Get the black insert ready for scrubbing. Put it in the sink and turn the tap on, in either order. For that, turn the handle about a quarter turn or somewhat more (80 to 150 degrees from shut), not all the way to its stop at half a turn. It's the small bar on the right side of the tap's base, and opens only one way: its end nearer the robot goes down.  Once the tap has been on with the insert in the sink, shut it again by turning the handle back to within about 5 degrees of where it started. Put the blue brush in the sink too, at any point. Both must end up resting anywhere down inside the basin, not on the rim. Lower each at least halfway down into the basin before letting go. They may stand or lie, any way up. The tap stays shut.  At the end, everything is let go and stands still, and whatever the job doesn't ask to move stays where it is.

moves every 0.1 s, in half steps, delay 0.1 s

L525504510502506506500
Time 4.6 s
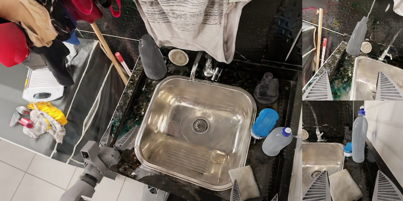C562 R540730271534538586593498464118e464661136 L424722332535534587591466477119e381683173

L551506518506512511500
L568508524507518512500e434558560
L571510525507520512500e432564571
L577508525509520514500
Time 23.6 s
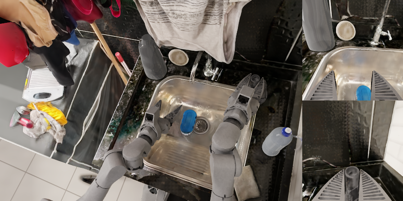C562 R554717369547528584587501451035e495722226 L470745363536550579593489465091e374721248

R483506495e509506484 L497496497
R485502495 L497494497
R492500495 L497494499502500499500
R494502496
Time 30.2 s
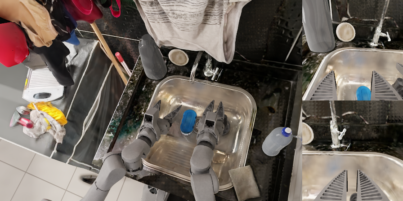C562 R518752364526537589596501472017e493724205 L470744362536549579593489464091e374721246

R489402564511482496500
R501416549508486497493
R505430537506490498500e519496542
R500462519502494499500
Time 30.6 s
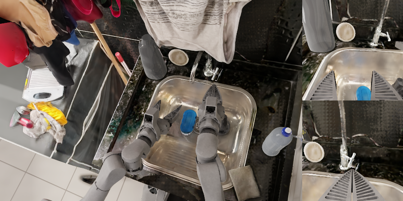C562 R516735375516531594598500483000e499725214 L470744362536549579593489464091e374721246

R498486505
hold
hold
hold
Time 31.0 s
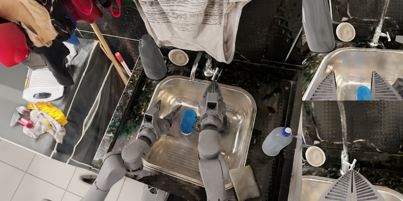C562 R516732376515530594599500484000e500724217 L470744362536549579593489464091e374721246

hold
hold
hold
R502496523
R507490542
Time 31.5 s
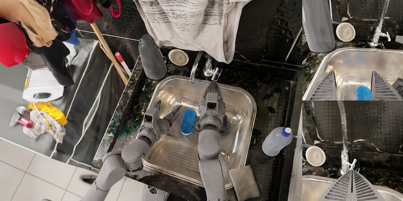C562 R516732377515530594599500484000e500724217 L470744362536549579593489464091e374721246

R506496540
R502504529
R499514515
R496516508
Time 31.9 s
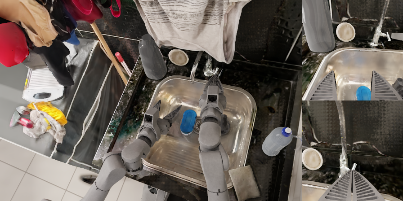C562 R517732383515531594599500484000e500723223 L470744362536549579593489464091e374721246

R495518504
R493522505
R492526503
R492528503
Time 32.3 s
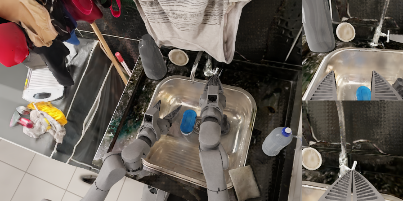C562 R517734385515530594599501484000e500723223 L470744362536549579593489464091e374721246

R489534500
R487540498
R492532503
R500518511
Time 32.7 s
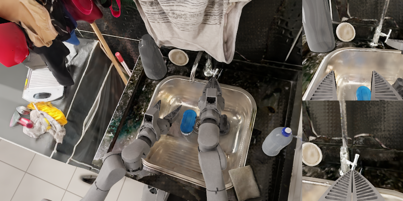C562 R516740385515530594599501484000e500723222 L470744362536549579593489464091e374721246

R504508516
R507500519
R509498520
R509496520
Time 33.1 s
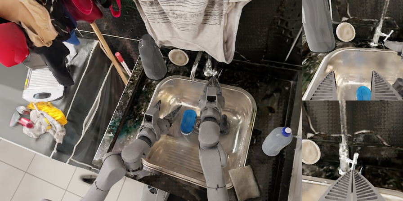C562 R517742387515531594599500485000e500723224 L470744362536549579593489464091e374721246

R507496512
R502496506
R494494489
R487490475
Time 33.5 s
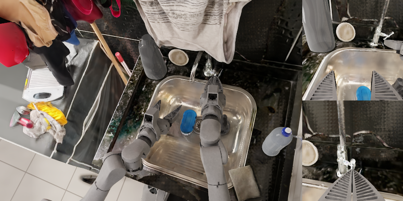C562 R518742389515531594599500485000e501722226 L470744362536549579593489464091e374721246

R488496479
R489496476
R487488469
R490482474
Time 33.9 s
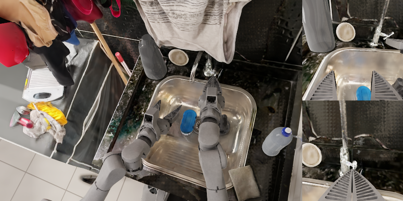C562 R516738385515529594599501484000e500723223 L470744362536549579593489464091e374721246

R496482482
R499490492
R501500496
R501506497
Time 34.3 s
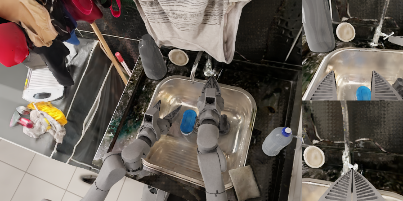C562 R515735383514530594599500485000e499723221 L470744362536549579593489464091e374721246

R501506497
R501504497
R501504497
hold
hold
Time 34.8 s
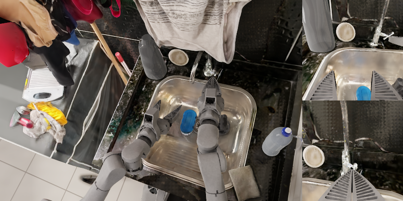C562 R515735383515530594599500485000e499723221 L470744362536549579593489464091e374721246

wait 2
R500496500
R501492502
R502490506
R505486507
R505484507
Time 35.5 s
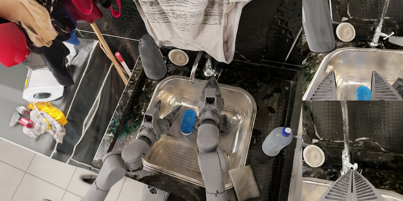C562 R515735383515531594599500485000e499723222 L470744362536549579593489464091e374721246

R506484506
R504488505
R504488505
R506486506
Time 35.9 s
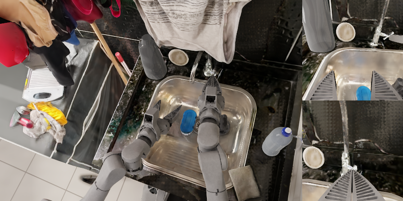C562 R515734383514531594599500485000e500723223 L470744362536549579593489464091e374721246

R507484508
R508482510
R508482510
R508484510
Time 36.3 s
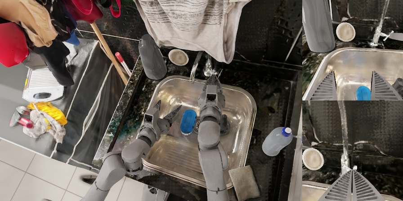C562 R516732384515531594599500485000e500723224 L470744362536549579593489464091e374721246

R506488506
R507488508
R507490508
R508488510
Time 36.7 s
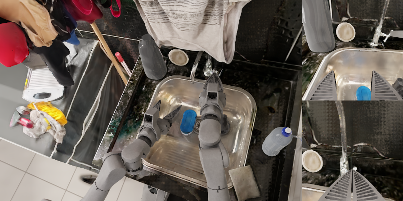C562 R517731385515531594599500485000e500722225 L470744362536549579593489464091e374721246

R506490511
R506490511
R504490511
R503494509
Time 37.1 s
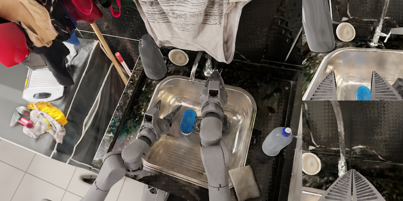C562 R519729386515530594599500484000e501722227 L470744362536549579593489464091e374721246

R502496510
R502500512
R503500514
R505498513
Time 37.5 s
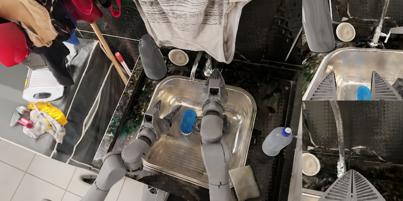C562 R519729388515531594599500484000e501721229 L470744362536549579593489464091e374721246

R505496513
R503496514
R502494510
R502496510
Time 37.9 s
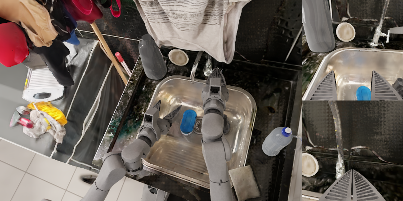C562 R520729390515531594599500484000e502721230 L470744362536549579593489464091e374721246

R502500512
R502502512
R502502512
R502500510
